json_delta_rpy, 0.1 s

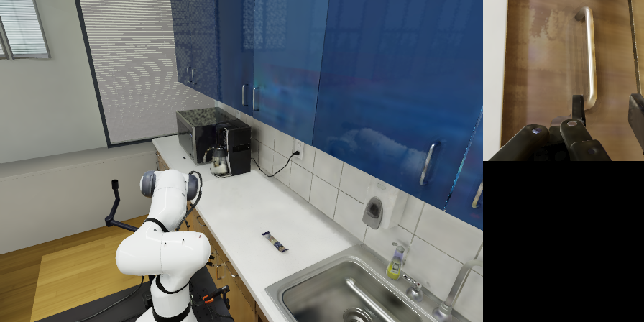R 259 369 -96, 77 -57 -30, -38 -1 -93, 34. Camera -70 -620 941, 41 81 -42, 89 -45 0

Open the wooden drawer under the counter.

{"arm": {"grip": 0.38}}
